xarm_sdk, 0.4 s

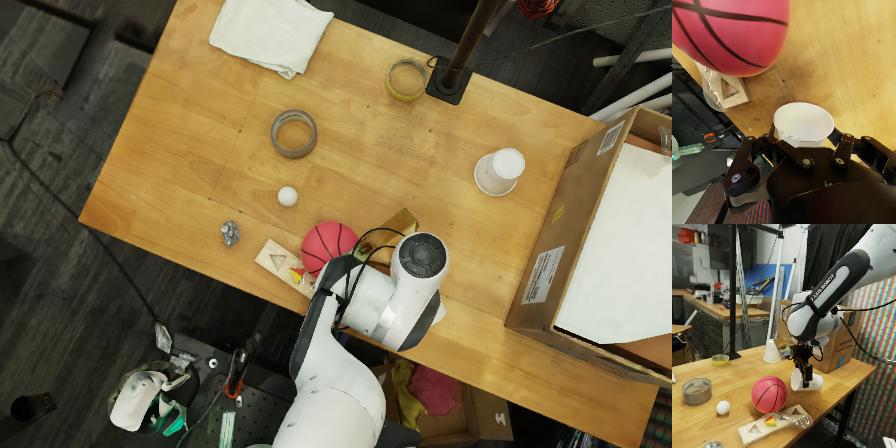R 471 -121 44, -6 -7 -100, 87 -50 -2, 82. Camera 368 -11 1361, 12 5 -99, 39 -92 0
arm.set_servo_cartesian([470.6, -121.5, 44.1, -178.8, 5.3, 60.1])
arm.set_gripper_position(846)

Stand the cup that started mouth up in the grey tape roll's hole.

arm.set_servo_cartesian([454.1, -136.8, 82.9, -179.3, -15.2, 60.4])
arm.set_gripper_position(850)
